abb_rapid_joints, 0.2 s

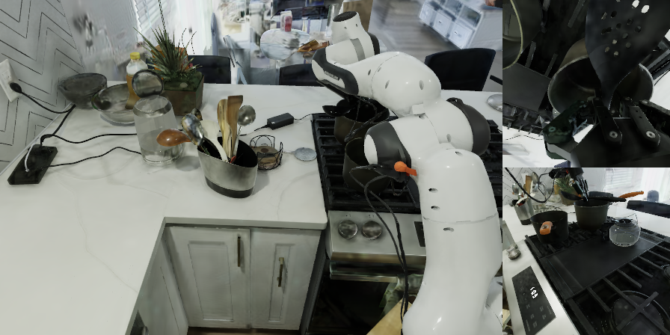R joints -19 36 -18 -63 -9 106 67, 620 -457 180, -7 -36 -93, 99 -14 -2, 21. Camera 30 471 762, 61 -47 -64, -61 -79 0
MoveAbsJ [-19.1,36.3,-17.7,-62.9,-8.7,106.2,66.8], vmax, fine, tool0;
g_MoveTo 20.6;

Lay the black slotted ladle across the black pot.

MoveAbsJ [-17.5,32.7,-18.3,-70.2,-10.1,110.7,68.6], vmax, fine, tool0;
g_MoveTo 0.0;
